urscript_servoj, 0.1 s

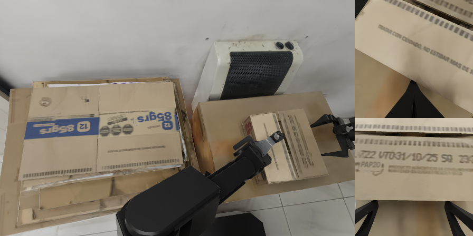R joints -46 41 54 -59 -10 72 3, 449 -257 116, 1 57 -82, 100 1 1, 98. L joints 52 -21 -95 79 58 6 -25, 445 -34 96, 34 -58 -74, -87 -49 -1, 0. Camera 315 322 733, 38 -15 -92, -12 -99 11
servoj([-0.8018, 0.7222, 0.9460, -1.0283, -0.1659, 1.2621, 0.0501]) # right
rq_move(4) # right
servoj([0.9055, -0.3637, -1.6494, 1.3828, 1.0109, 0.0977, -0.4334]) # left
rq_move(255) # left

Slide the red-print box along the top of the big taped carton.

servoj([-0.8127, 0.7418, 0.9838, -1.0239, -0.1781, 1.2556, 0.0433]) # right
rq_move(1) # right
servoj([0.9121, -0.3469, -1.6388, 1.4024, 1.0093, 0.1028, -0.4230]) # left
